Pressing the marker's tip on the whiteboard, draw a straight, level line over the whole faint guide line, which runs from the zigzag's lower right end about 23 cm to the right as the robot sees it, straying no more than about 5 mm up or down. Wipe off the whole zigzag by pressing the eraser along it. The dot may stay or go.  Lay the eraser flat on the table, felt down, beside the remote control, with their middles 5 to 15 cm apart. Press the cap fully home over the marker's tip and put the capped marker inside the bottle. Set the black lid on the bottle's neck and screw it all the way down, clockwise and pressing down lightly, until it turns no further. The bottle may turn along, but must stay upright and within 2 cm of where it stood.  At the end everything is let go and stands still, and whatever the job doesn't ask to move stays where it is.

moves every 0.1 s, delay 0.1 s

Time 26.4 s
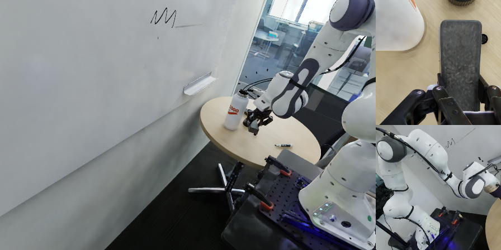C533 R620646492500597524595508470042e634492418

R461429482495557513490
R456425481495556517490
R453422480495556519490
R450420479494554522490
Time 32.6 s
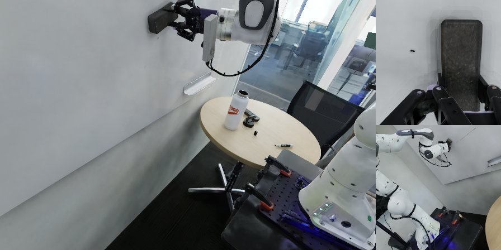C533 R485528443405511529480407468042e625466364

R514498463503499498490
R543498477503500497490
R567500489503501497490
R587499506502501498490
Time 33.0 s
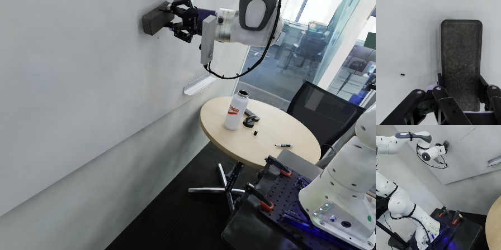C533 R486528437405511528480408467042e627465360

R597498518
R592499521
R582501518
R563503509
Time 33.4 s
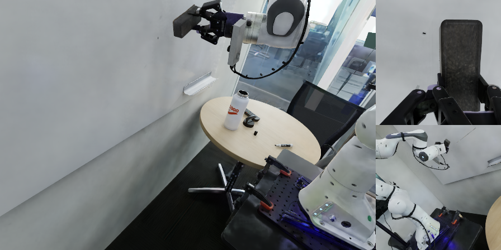C533 R512527446405511530478409466042e637465349

R547503502
R529503495
R517503491
R511503490
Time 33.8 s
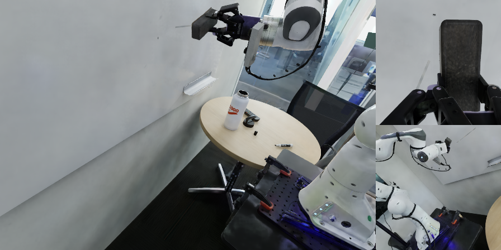C533 R522527449405511530479408466042e641465346

R509503490
R508503491
R508503492
R508502493
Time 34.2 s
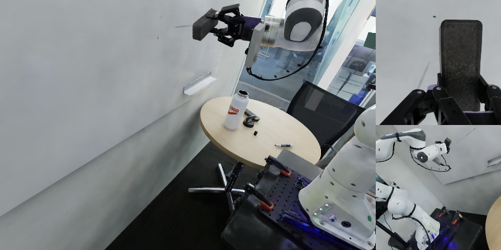C533 R522527448405511529479408466042e642465345

R506500495
R504499497
hold
hold
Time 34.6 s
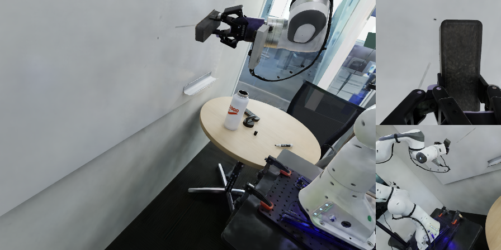C533 R524527447405512529479409465042e643466343

R498501501
R497502501
R497502501
R498501502
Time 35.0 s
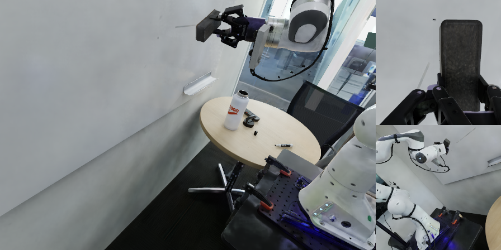C533 R524527446405512528479409465042e643466342

R498501502
R498501503
R498501502
R498501502
R498500502
R498499502
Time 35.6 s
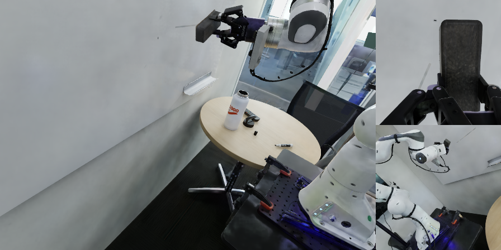C533 R524528446405512528478409466042e643466342

R498499502
R499498502
R499499502
hold
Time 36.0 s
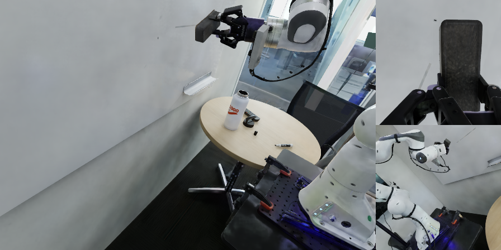C533 R524528447405512528478409466042e643466343

hold
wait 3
R507508510495502499490
R514516520491503498490
R527530537482506496490
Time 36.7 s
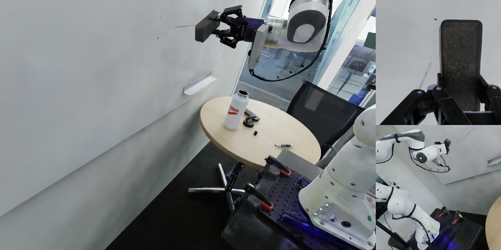C533 R525529448405513529478408468042e642465345

R537542552475508495490
R544550562470511495490
R548555566467513494490
R549557566466514494490
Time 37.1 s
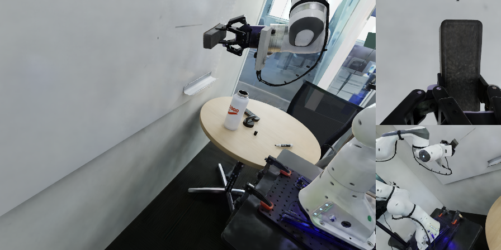C533 R536539461408522532474404491042e640465351

R550557565466514494490
R552556563466516495490
R554556563466517495490
R556556561467518496490
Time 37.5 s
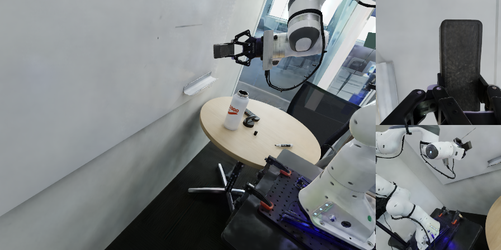C533 R552555479414537534471408527042e636465365

R558555560468518496490
R559555558469519496490
R560555557469519496490
R561554556470520496490
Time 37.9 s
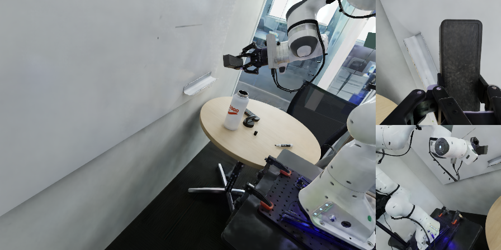C533 R571571495421551535477423559042e634468379

R562554555471521496490
R563554554472522496490
R564554553473522496490
R565554551474523496490
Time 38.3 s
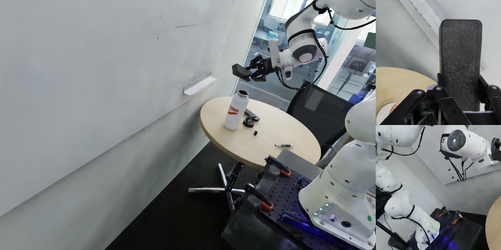C533 R591586510430563534489444582042e633474394

R566553551475523496490
R566553549476524495490
R566553548477524495490
R566554547478525495490
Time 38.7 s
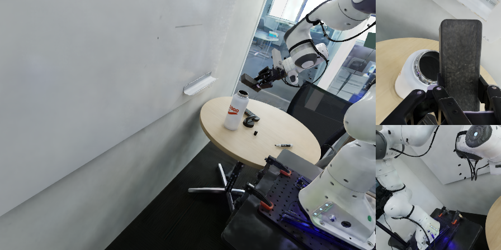C533 R612602522441574532509467594042e633483408

R566555546479525495490
R567556545480526494490
R567556545481526494490e496563546
R566557544483527494490e497567543
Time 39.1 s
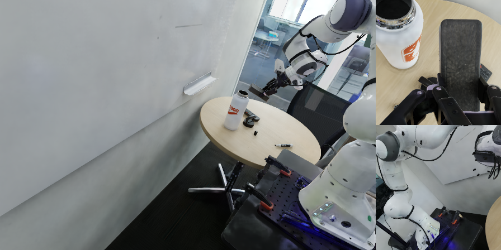C533 R634618533453583529533486593042e634496421

R566558543484528493490
R563561541485529492490
R562563540486530492490
R557565538488531493490
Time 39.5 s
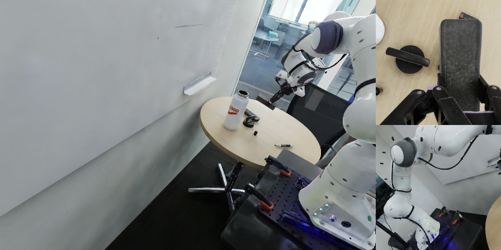C533 R655636542467590527559497580042e635515432

R553566537490531493490
R538562531493525494490
R525557527495519495490
R511546522498511496490
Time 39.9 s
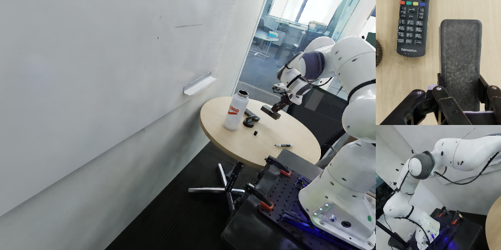C533 R672658548481595524582502557042e639538438

R503535519500506497490
R500523517501502497490
R500514516502501497490
R501504515502500497490
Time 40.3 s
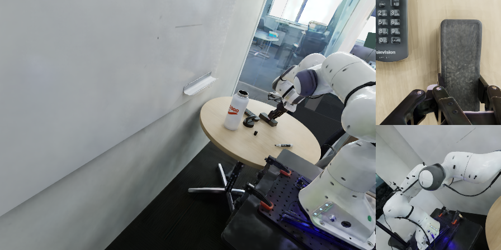C533 R673668550482596523584503553042e642551438

R500501511
R500501508
R500501506
R500501506
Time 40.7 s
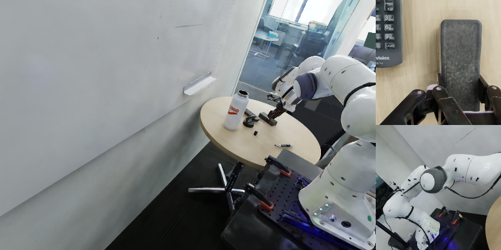C533 R673669551483596524585502553042e643553438

R499501505
R499501504
R499501503
hold
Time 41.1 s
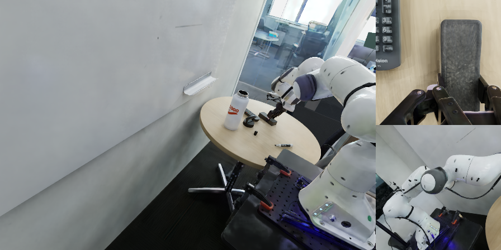C533 R673669553484596524584501554042e643554438

hold
hold
hold
hold
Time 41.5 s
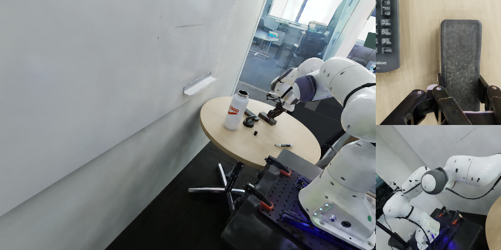C533 R673669553484596524584500554042e643555438

R500501499500501500527
R500501499500501500527
R500501499500500500527
R500499500500500500520
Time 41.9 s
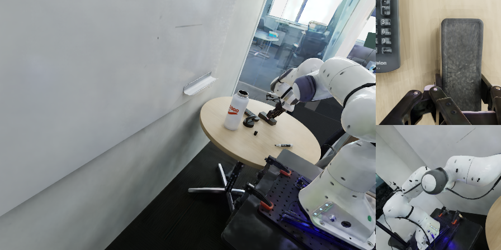C533 R673670553485596524585500553053e643555438

R501495502501500501511
R501492503
R501491503
R500492502
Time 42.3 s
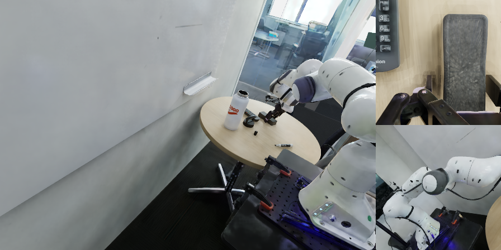C533 R673671552485596524585499553069e643556438

R500493501
R500495500
R499498498
R498500497
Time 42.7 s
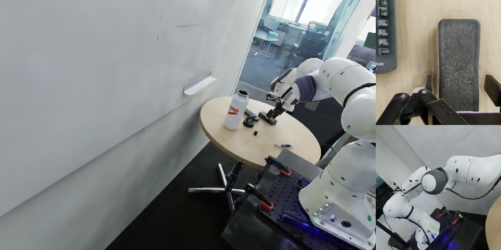C533 R674669554486596525585499553069e643555438

R497501497
R497489496
R498477495
R499466492499497501500
R498460488499494501500
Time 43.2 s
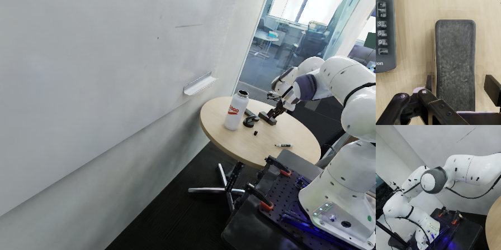C533 R674666554485595526585499552069e643553438

R500466470498482501500
R502475452497471502500
R506485427496460503488
R509490409495454505488
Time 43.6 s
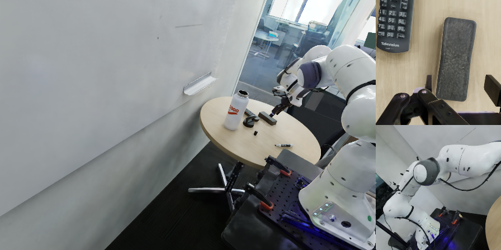C533 R676657548481596522574500567068e642541438

R510491398497451506481
R510488393498450507491
R507485395500451508487
R505483397502452508500
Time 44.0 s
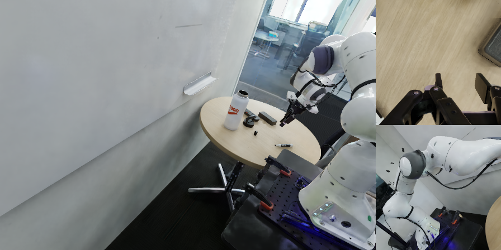C533 R680657522469595507535505594047e645527436

R503482409503458507500
R503483420504464506500
R502485439504473505500
R503487454503479503500
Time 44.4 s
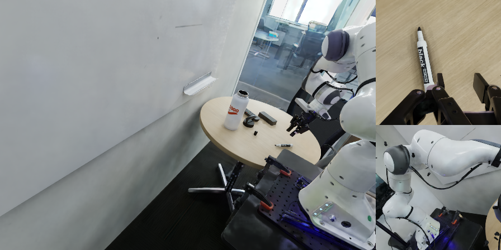C533 R681654495460592494491502600043e649514431

R504490471502487501500
R505492484501492500500e508487492
R506494492500496499500e507492494
R508496496
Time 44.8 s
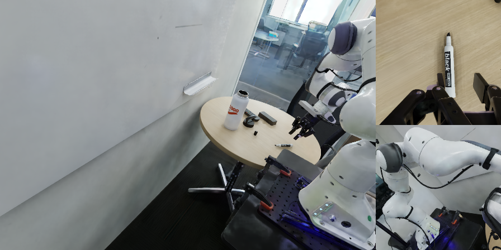C533 R680653488459591492481500598043e649509429

R511497498
R512498498
R510498499
R507499500
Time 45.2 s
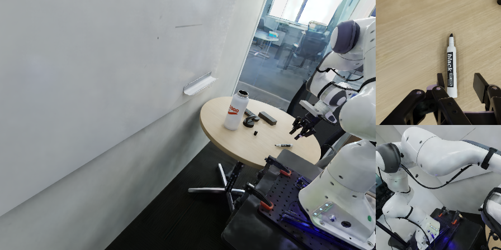C533 R680652487459591491479501598043e650508428

R504500501
R501501501
hold
hold
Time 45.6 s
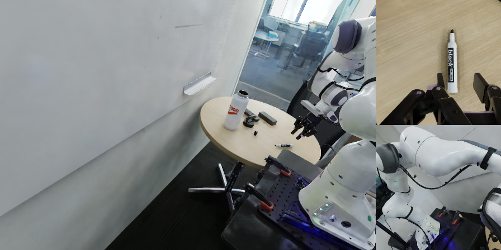C533 R682651488460591491479500598043e651508428

hold
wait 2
R495513500
R489526499
R483540499
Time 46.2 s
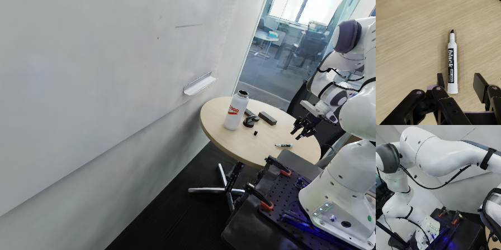C533 R681652487460591491479500598043e651509428

R480550499
R483549500
R488544500
R495530503
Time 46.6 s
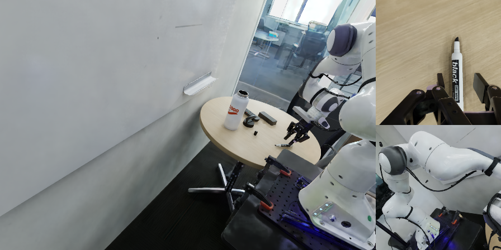C533 R675663485461591490479502598043e650513430

R500518507
R503510509
R503507510
R503507507
